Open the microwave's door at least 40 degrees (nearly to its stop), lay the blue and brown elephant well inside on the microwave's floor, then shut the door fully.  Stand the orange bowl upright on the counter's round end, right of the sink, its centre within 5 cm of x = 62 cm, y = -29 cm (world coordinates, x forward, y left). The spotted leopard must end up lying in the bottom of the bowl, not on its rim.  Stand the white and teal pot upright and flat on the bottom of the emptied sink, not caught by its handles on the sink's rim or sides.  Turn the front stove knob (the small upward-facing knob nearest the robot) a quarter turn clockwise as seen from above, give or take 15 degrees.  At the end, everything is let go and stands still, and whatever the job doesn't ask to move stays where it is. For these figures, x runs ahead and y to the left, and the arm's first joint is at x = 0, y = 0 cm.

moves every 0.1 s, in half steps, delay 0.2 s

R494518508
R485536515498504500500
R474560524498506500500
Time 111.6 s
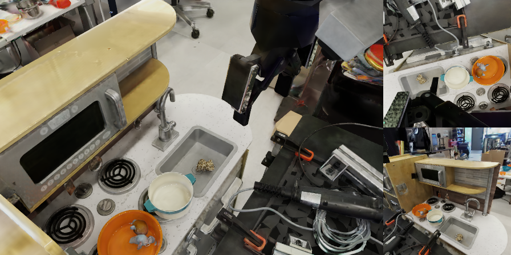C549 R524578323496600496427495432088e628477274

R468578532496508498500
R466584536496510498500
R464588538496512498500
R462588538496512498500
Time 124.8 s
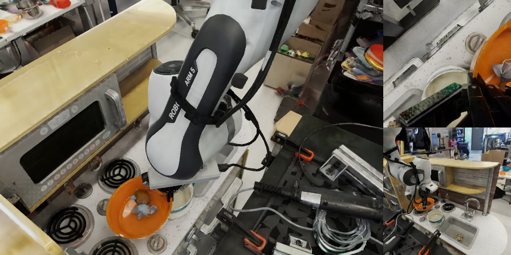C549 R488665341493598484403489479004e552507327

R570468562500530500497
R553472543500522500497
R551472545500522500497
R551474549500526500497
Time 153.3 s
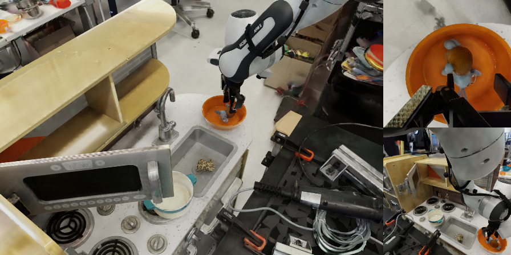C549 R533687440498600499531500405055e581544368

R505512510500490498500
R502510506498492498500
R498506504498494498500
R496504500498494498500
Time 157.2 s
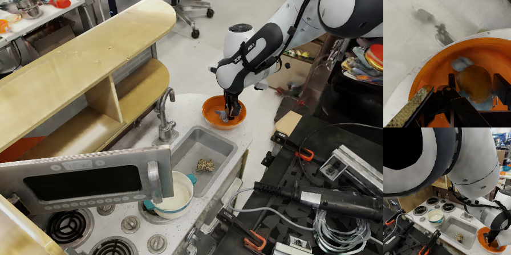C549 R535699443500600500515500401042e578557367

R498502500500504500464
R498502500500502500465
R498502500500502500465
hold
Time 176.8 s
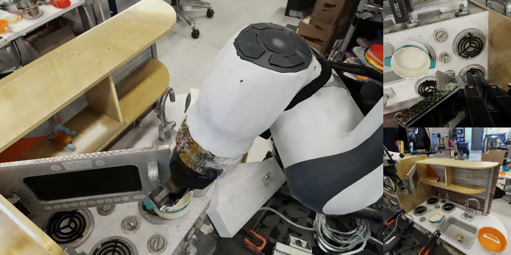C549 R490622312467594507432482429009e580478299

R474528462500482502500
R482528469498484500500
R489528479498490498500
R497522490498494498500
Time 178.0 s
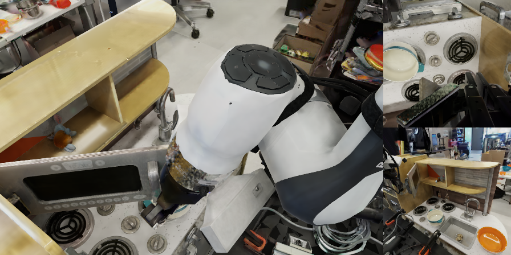C549 R486626307466594503439480423009e574480300

R504494498
R506496498
R506498498
R508500498
R508500498
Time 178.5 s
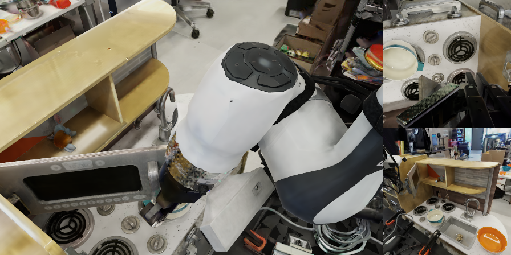C549 R485625307465594503439480423009e574480300

R506500498
hold
hold
hold
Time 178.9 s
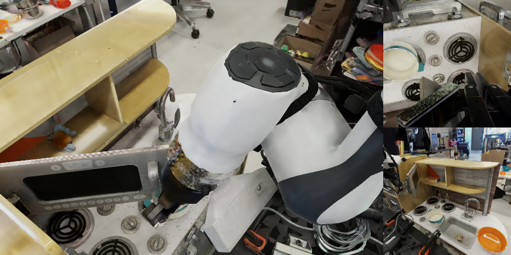C549 R486625307465594503439480423009e575480300

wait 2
R491502517
R482502537502500498500
R478502565
R473502588504498498500
R475506575
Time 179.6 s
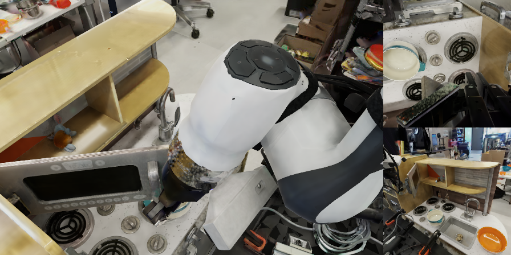C549 R486625310466594504439481423009e575480302

R475510579502496498500
R473512579502496498500
R472514570
R465514580502496498500
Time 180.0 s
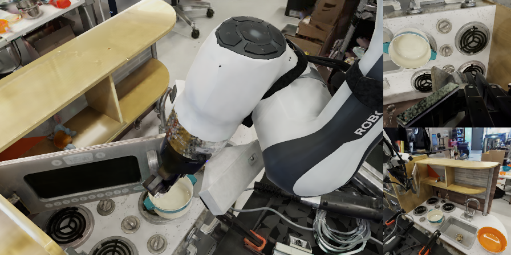C549 R485624322467594506440484422009e576480306

R461514584
R461514574500496500500
R455514579500496500500
R449514583502496500500
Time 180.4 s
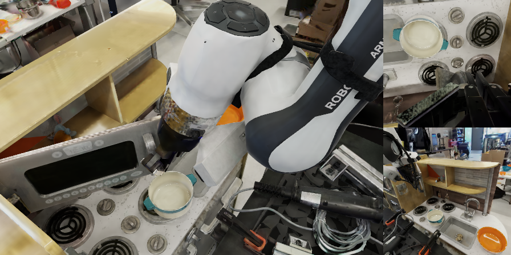C549 R483624334468594508441487421009e576482311

R450514571
R443514575500496500500
R439516578500496498500
R442516571
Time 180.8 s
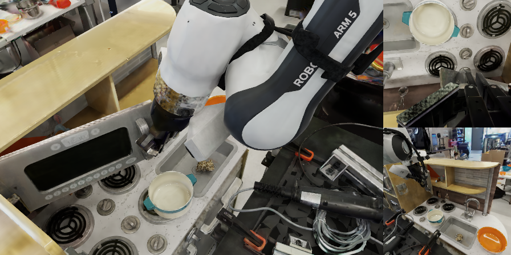C549 R480624344469594510442490419009e574484316

R435516574500498500500
R434516570500496500500
R440516558
R443518555
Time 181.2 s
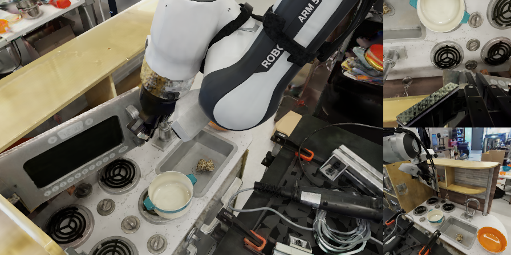C549 R474623354470595512443492418009e572487321

R445518547
R449518543498498502500
R458518533
R462516530
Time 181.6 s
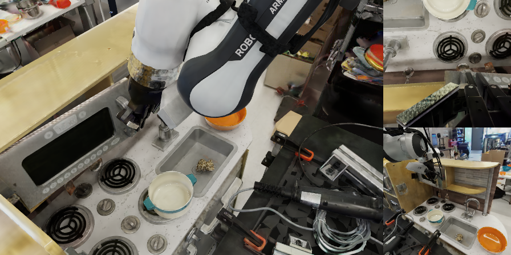C549 R468624360470595513444494417009e569490324

R466516526
R466516526
R466516526
R471516522
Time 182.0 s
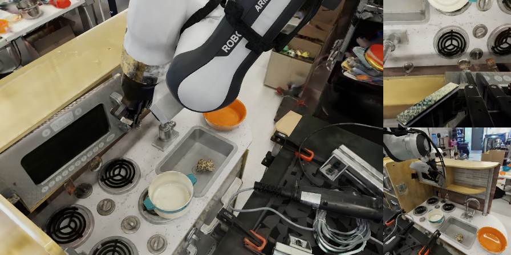C549 R465624363470595513445494417009e568492326

R471516522498500500500
R471516522
R475516518
R477516515
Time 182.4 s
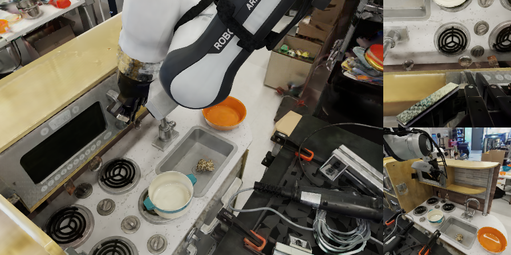C549 R463624365471595513445495417009e567493327

R479516511
R479514511
R479514511
R479512511
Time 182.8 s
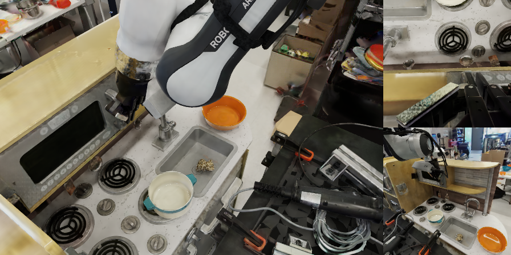C549 R463624365471595513445495417009e566494327

R481508513
R481504513
R481504513
R481504513
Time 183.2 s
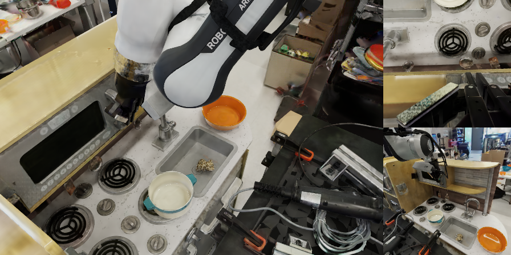C549 R463625365472595512445495417009e566494328

R481504513
R481504513
R481504513
R481504513
R481504513
R481504513
R500508506
R520510499
R546522495
R575532491498498502500
R591534488
R592544500502494496500
R587550513502492494500
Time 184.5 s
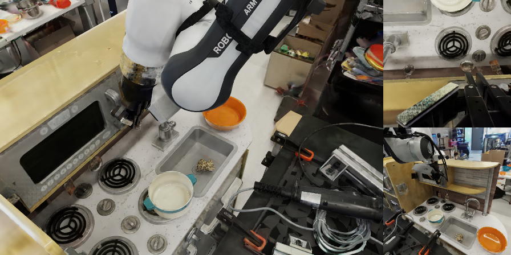C549 R468629365472595511445493417009e566495329

R583556523505490490500
R561542518502492494500
R555548521502490494500
R552556527502490492500
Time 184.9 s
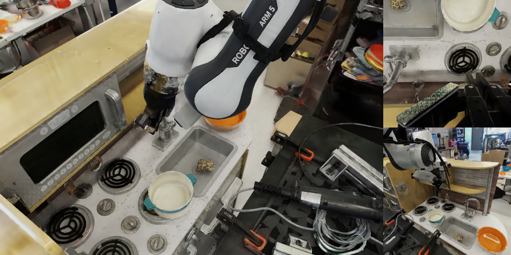C549 R478637368477597510447497415009e567496331

R556566535503488490500
R542552529502490494500
R538558530502490494505
R538562534504490492505
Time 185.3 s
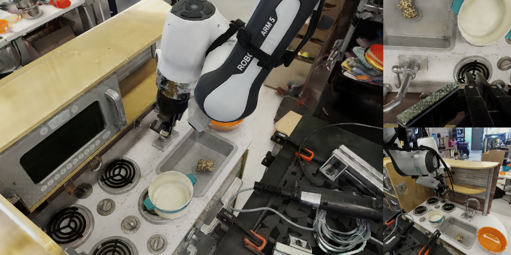C549 R485645372482598510451499413009e566499335

R542572539505488490505
R532556530504490494500
R530562528502490492507
R530566528502488492507
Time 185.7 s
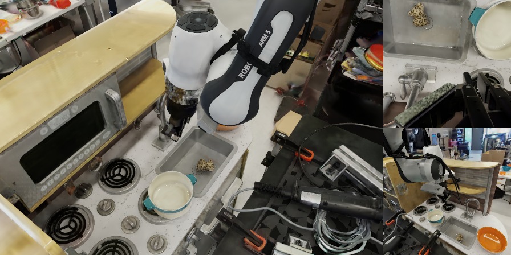C549 R491655377486599509455502411015e564505339

R536576532505486490506
R530560526504490492500
R530564528505490490509
R528568528505488490509
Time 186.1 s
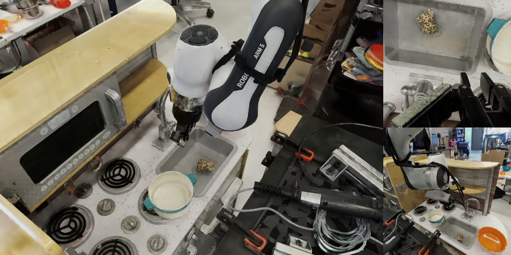C549 R495664381490599509459504409022e562511343

R532576532505488488509
R527560524505490490500
R528566526505490488511
R530570528505488486511
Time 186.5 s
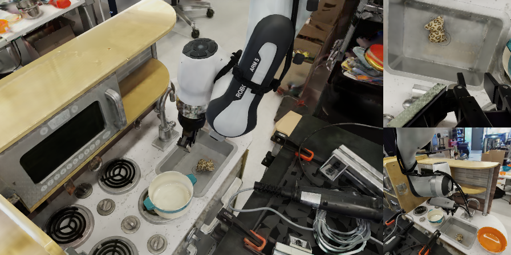C549 R499674384494599509463506407031e559519346

R536578530505486484508
R528560526505490488500
R528566526505490488510
R528568528505488488511
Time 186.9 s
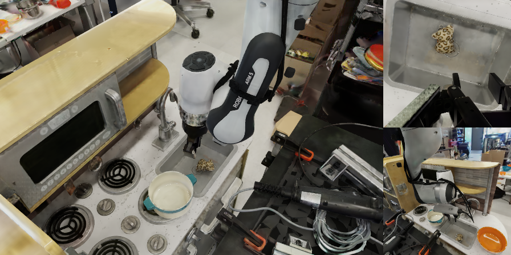C549 R503684387499600509468508406041e557527349

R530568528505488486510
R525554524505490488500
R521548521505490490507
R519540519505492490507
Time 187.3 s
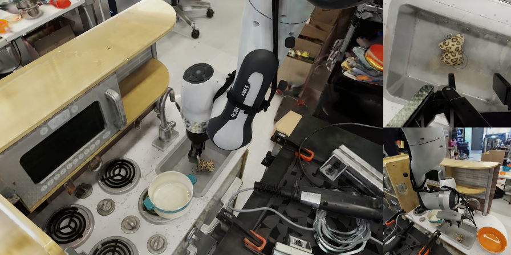C549 R506694390503600509472510404052e556535351

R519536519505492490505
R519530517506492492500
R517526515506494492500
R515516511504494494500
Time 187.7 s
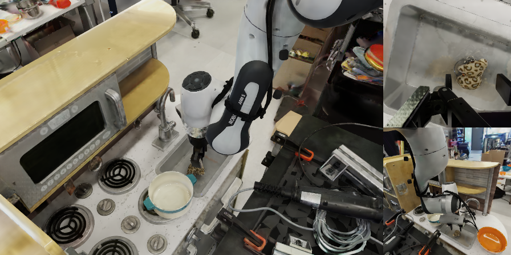C549 R508700392506599509475511404059e555540352

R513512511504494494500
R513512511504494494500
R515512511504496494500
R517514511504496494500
